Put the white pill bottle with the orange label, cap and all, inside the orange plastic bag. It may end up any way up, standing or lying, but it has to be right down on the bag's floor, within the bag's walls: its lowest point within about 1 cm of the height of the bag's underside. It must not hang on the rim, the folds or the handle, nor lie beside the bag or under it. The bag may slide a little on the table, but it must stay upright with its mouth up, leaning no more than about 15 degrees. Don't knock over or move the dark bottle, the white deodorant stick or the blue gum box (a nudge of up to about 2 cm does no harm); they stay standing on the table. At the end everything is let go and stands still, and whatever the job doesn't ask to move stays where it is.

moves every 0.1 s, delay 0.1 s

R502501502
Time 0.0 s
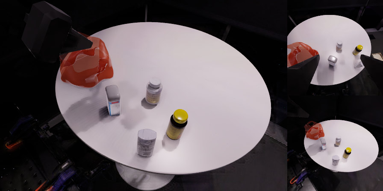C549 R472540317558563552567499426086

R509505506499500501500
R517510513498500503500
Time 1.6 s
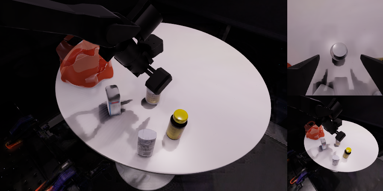C549 R511589343544582537564500423086

hold
hold
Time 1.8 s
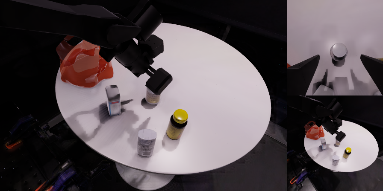C549 R511589343544582537564500423086

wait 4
R502502501500500501478
R503506503500500501478
R505507503500500501491
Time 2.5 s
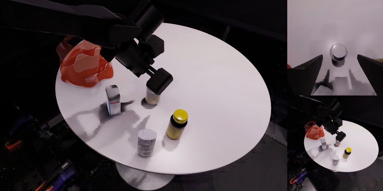C549 R512590343544582536564500423064

R504506503501500500508
R503503502
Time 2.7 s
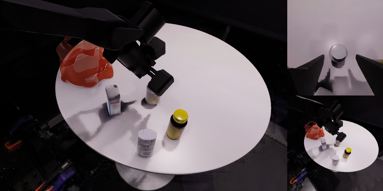C549 R513591344544582536564500423064

R501503502
R502504502
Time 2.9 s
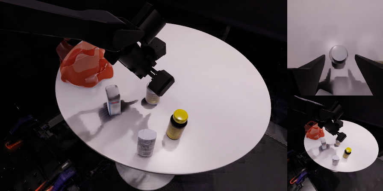C549 R514592344544582537564501423062

R502504503
R503503503
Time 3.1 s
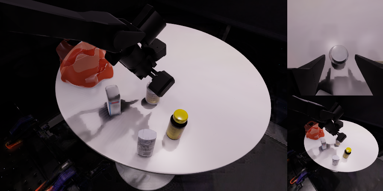C549 R514593345544582537564501423062

R503503502
R502503502
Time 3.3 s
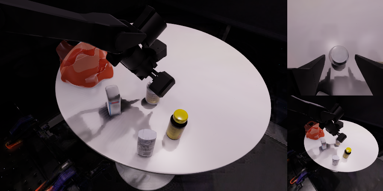C549 R514593345544582537564501423062

R501503502
R501503502
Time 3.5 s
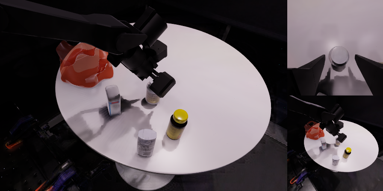C549 R515594345544582537564501423062

R502503502500500501492
R503504502500500501492
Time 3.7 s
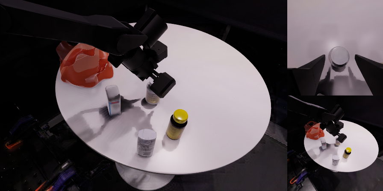C549 R515595346544582537564501423060

R502503502
R502502502
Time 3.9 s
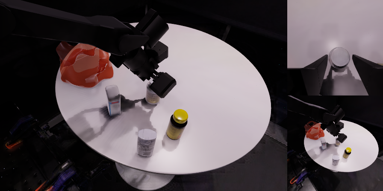C549 R516595346543582537564501423054

R502503502
R502503502
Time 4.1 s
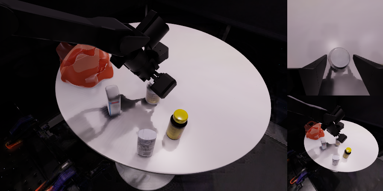C549 R516596346543582537564501423054

R501501501500500500471
R500499501500500500471
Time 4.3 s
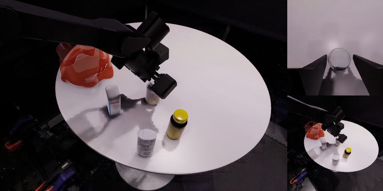C549 R516597346543582537564501423047

R500499501500500500485
R500500500500500500491
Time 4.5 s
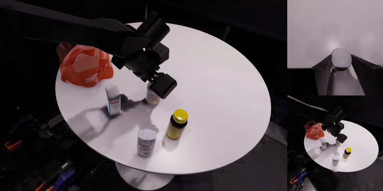C549 R516597347543582537564501423034

R500499500500500500491
R499499501500500500491
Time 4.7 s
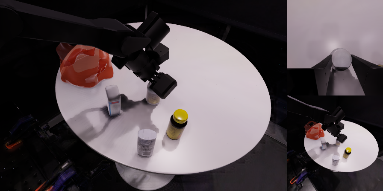C549 R516597347543582537564501423034

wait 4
R498488500
R496478500500499500490
R488464503500496499490
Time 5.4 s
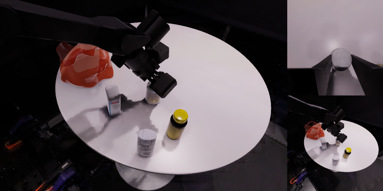C549 R516594347543583537564501423034

R480457506500494499490
R471456509500492500490
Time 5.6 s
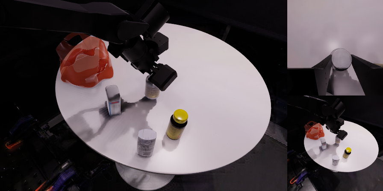C549 R514587347542582538566501424034

R467457511500491500490
R463461511500491500490
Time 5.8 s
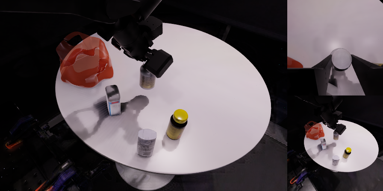C549 R508578350540582540570501428034

R461462512500491500490
R464468512500493500490
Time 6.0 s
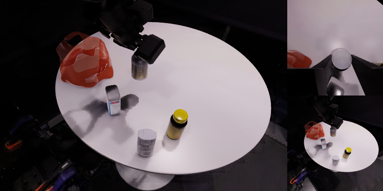C549 R501570352538582543574501433034

R467471511500496500490
R482484506
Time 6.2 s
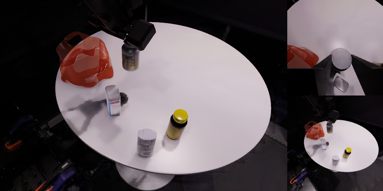C549 R494563355535582545577501437034

R494495502
R502500499
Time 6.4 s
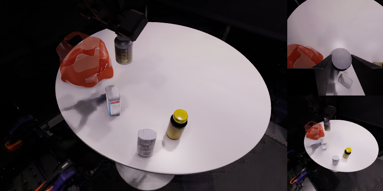C549 R490560356535582545578502437034

hold
hold
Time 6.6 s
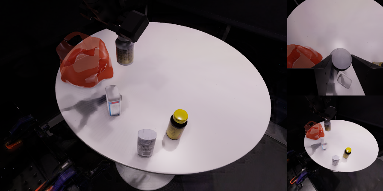C549 R491560356535582545577501437034

hold
R488501506500497500490
R459502522500490500490
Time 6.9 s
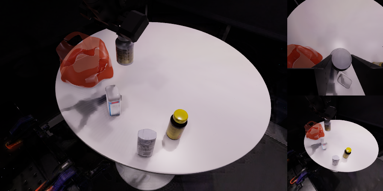C549 R490561356535582545578501437034

R425505535500483500490
R405507537500479501490
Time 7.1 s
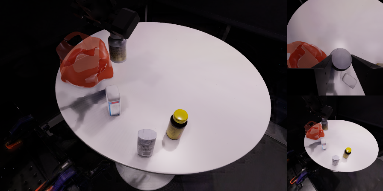C549 R480561361531582547583501444034

R410507527500481501490
R438505515500487500490
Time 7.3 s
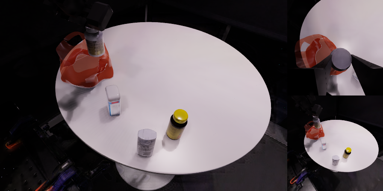C549 R461562369523583552590501457034

R475502504500495500490
R497501500
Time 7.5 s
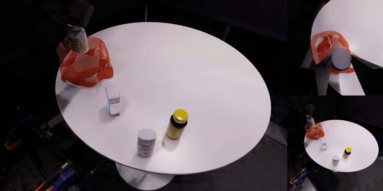C549 R450563371519582553593502464034

R502501499
hold
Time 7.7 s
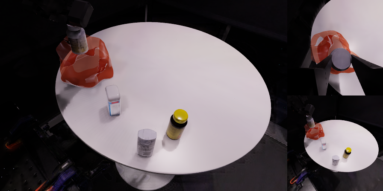C549 R450563371519582553593502464034

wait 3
R501507503
R503526507
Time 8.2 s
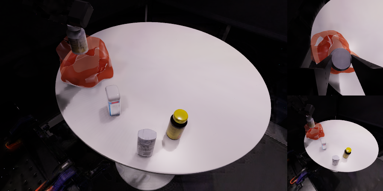C549 R450564371519582553593502464034

R504549510
R502566510
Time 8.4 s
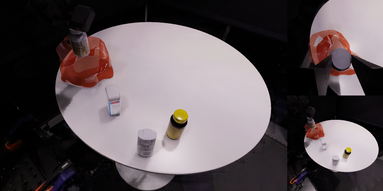C549 R451570373519582554593502464034

R502568505
R499558500
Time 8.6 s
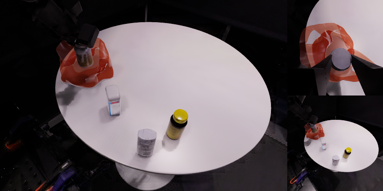C549 R451583374519582553593502464034

R499538498
R499515499
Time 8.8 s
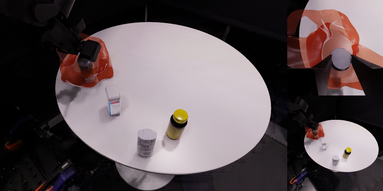C549 R451594374519583553593502464034

R500502500
hold
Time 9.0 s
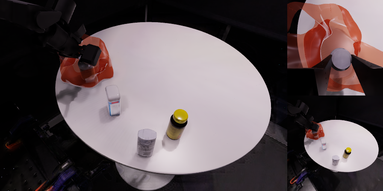C549 R451596373519582553593502464034

hold
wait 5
R499500501500499500520
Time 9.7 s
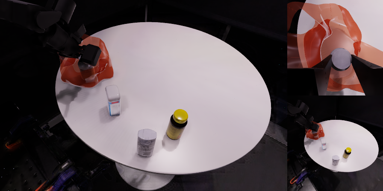C549 R451596373519582553593502464034

R500500500500500500520
R499499500500500500514
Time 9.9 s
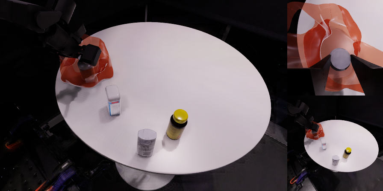C549 R451596373519582553593502464048

R500498499
R499491498
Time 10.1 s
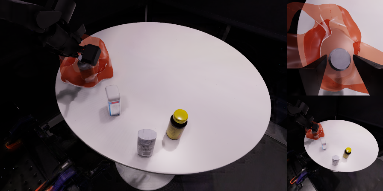C549 R451596373519582553593502464054

R499482497
R498470494
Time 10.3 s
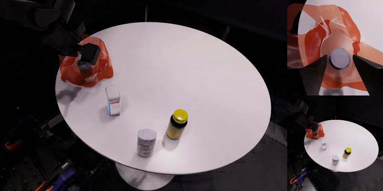C549 R450594373519583553593502464053

R497464492
R497460491
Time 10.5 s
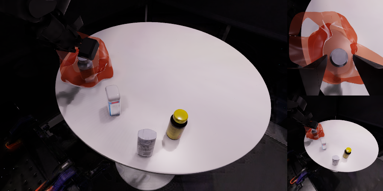C549 R450587372519583553593502464053

R497460492
R498477495
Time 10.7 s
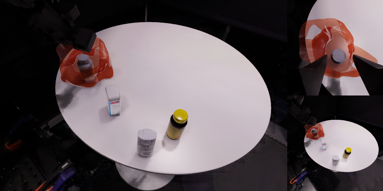C549 R449579370519582553593502464053

R500492498
hold
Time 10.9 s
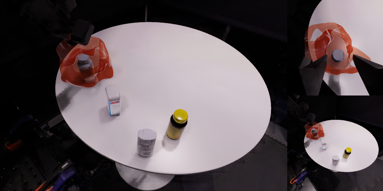C549 R449575369519582554593502464053

hold
hold
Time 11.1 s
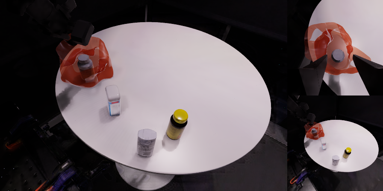C549 R449575369519582554593502464053

hold
hold
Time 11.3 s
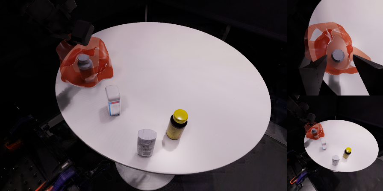C549 R449575369519582553593502464053

hold
hold
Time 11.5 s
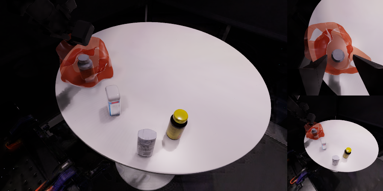C549 R449575369519582553593502464053

hold
hold
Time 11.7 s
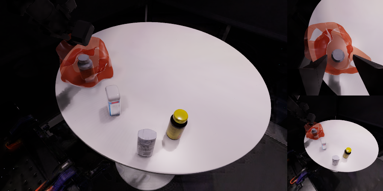C549 R449575369519582553593502464053

hold
hold
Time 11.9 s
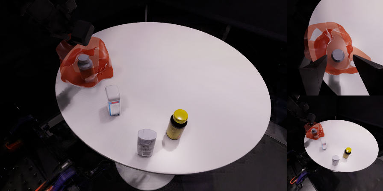C549 R449575369519582553593502464053

hold
hold
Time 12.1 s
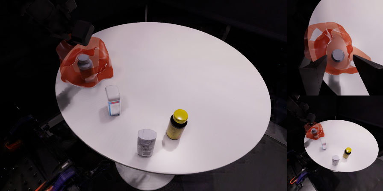C549 R449575369519582553593502464053

done
